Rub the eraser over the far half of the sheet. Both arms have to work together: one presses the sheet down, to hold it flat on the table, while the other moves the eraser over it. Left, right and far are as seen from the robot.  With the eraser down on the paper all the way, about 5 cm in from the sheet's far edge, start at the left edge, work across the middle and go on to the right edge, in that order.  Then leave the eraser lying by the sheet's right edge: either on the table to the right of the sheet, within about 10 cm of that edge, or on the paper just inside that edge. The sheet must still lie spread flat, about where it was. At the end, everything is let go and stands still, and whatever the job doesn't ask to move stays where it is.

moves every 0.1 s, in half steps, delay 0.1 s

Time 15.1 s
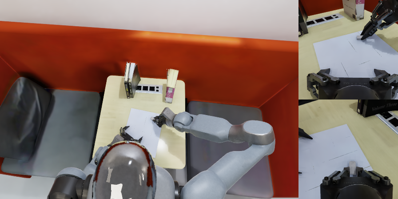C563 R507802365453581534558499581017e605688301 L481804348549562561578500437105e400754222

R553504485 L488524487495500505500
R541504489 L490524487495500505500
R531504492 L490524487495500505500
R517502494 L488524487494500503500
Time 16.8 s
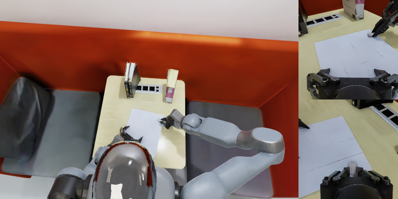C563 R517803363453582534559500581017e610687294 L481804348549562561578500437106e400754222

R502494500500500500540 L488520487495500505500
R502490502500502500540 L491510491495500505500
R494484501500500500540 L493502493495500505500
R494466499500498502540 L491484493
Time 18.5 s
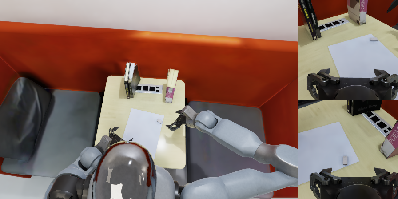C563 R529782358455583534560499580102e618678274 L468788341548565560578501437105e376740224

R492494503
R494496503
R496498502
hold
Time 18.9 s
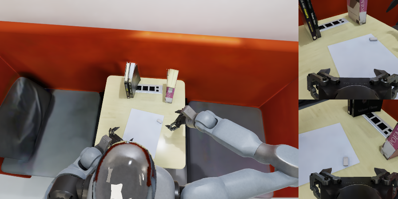C563 R529782358454582534559499581102e618678274 L468788341548565559578500437105e376740224

hold
hold
hold
hold
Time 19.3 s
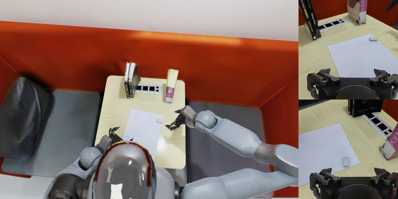C563 R528782358454582534559499581102e618678274 L468788341548565559578500437105e375740224

hold
hold
hold
hold
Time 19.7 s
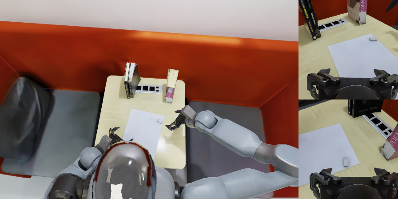C563 R528782358454582534559499581102e618678274 L468788341548565559578500437105e375740224

hold
hold
hold
hold
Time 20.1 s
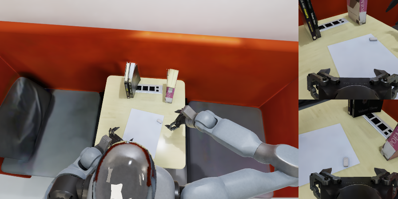C563 R528782358454582534559499581102e618678274 L468788341548565559578500437105e375740224

done
